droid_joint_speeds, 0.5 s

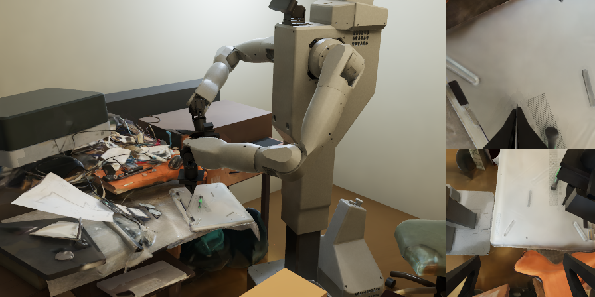R joints -57 -72 88 117 -30 -20 42, 405 -171 161, -2 59 -81, 100 5 0, 89. L joints 41 24 -67 -85 -24 26 75, 506 -46 43, -12 -25 -96, -91 42 0, 2. Camera 993 1710 896, -31 -89 -34, -94 33 0

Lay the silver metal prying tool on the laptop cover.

[0.00, 0.00, 0.00, 0.00, 0.00, 0.00, 0.00, 0.00, -0.01, 0.00, 0.00, 0.01, 0.00, -0.02, -0.01, 1.00]
